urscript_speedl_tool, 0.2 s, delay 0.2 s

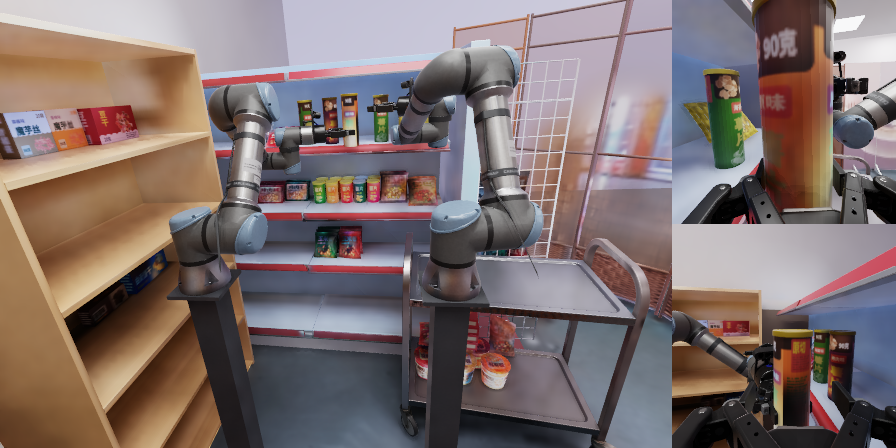R 131 76 1421, -94 0 34, 34 0 94, 88. L 59 165 1454, 100 0 9, 9 0 -100, 68. Camera 237, -3 37 93, 100 7 0

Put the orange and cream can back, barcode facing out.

speedl(in_tool([0.000, 0.000, -0.001, -0.01, 0.00, 0.00]), a=5) # right
rq_move(0) # right
speedl(in_tool([-0.001, -0.001, -0.002, 0.02, 0.00, 0.00]), a=5) # left
rq_move(129) # left
